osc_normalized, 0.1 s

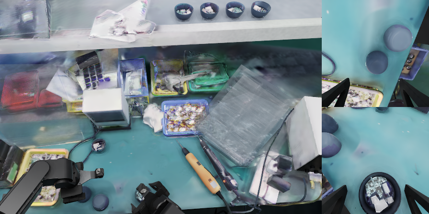R 307 69 35, 53 54 -65, 71 -71 0, 92. L 339 287 95, 1 0 -100, -99 -17 -1, 77. Camera 111 13 940, 54 -4 -84, -7 -100 0

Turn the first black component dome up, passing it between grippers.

[0.005, 0.001, 0.002, 0.000, 0.000, 0.000, -0.84, 0.001, 0.002, -0.001, 0.000, 0.000, 0.000, -0.57]
